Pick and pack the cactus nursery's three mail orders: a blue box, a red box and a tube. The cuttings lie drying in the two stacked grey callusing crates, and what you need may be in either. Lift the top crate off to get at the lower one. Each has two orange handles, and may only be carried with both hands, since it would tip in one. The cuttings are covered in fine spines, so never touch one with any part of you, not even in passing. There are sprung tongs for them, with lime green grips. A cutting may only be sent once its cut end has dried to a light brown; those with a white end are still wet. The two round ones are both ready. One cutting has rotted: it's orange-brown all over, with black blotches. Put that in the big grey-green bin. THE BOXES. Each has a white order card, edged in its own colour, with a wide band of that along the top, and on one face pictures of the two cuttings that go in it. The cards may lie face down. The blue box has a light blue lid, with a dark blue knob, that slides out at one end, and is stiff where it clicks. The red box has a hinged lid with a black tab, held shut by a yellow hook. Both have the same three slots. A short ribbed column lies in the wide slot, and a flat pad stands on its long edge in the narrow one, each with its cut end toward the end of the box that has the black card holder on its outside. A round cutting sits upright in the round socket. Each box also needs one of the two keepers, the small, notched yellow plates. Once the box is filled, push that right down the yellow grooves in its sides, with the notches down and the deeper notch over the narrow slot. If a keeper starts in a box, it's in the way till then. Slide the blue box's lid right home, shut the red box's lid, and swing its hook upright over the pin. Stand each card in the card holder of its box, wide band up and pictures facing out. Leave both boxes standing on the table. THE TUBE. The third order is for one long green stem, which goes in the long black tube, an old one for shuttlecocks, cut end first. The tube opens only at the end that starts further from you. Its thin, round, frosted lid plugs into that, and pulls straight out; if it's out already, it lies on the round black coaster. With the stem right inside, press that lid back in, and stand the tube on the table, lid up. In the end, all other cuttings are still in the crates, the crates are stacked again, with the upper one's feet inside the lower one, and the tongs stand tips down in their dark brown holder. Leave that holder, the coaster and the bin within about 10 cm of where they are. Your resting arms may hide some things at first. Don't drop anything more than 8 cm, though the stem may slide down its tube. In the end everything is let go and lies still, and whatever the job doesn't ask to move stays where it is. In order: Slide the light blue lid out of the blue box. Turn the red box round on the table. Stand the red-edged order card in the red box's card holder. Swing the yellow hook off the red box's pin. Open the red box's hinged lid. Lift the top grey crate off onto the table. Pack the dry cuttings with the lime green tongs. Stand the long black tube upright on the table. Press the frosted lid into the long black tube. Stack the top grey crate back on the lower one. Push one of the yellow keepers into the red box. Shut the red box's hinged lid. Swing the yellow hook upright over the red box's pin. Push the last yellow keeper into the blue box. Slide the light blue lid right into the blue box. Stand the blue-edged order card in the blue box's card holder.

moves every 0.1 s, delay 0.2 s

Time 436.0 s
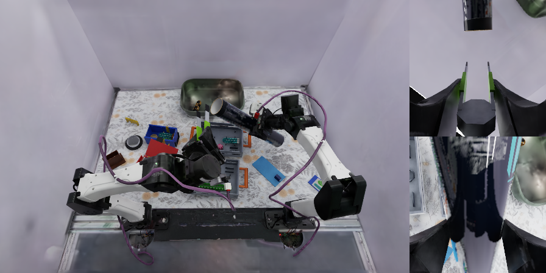C557 R543689384423552536523471593066 L497641346538537585435576496041

L458509510489480486500
L457506510489479484500
L458506509490478483500
L458505508490478482500
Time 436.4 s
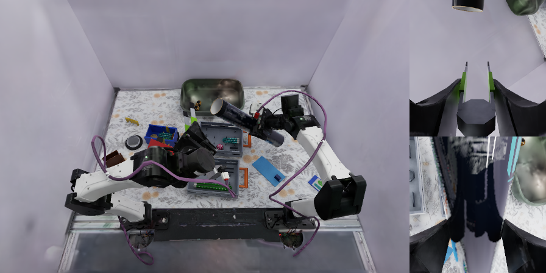C557 R543689384423552536523471593066 L487641348529541587449583478041

L459505507491479481500
L460507507491479482500
L461508506491479482500
L460506505491480481500
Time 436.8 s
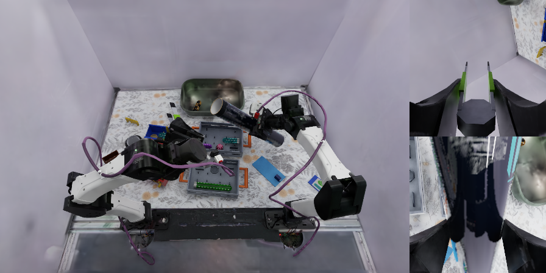C557 R543689384423552536523471593066 L475641351517543589471588463041

L461506504491480480500
L462507504492481480500
L463507503492481479500
L464506502493482479500
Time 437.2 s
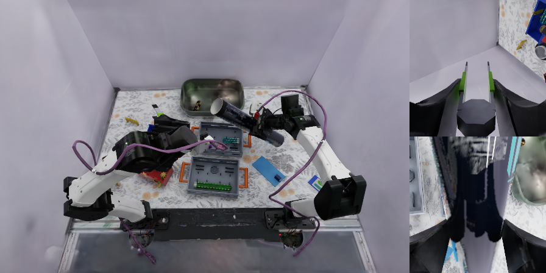C557 R543689384423552536523471593066 L464640355505546589496589454041

L465505502494482478500
L466506502495482478500
L467508502495482479500
L469512502495482479500
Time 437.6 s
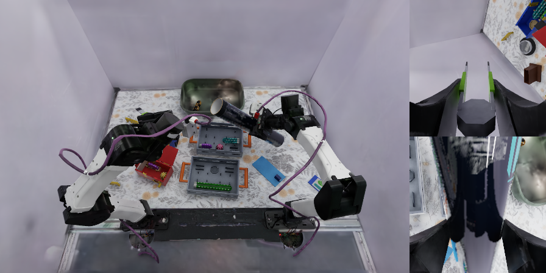C557 R543689384423552536523471593066 L452641357495549587523585453041

L471514502496483479500
L473521503496483479500
L474526505497483479500
L476534507496483479500
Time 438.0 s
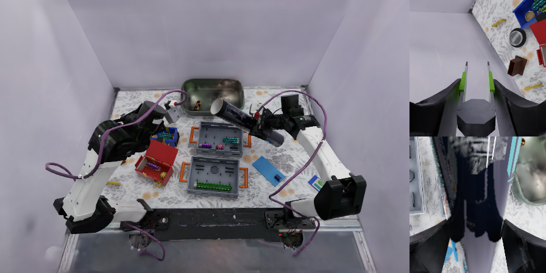C557 R543689384423552536523471593066 L439643358484554583548578459041

L479537510497483479500
L480537512498483479500
L481537513500483479500
L481536514502483479500
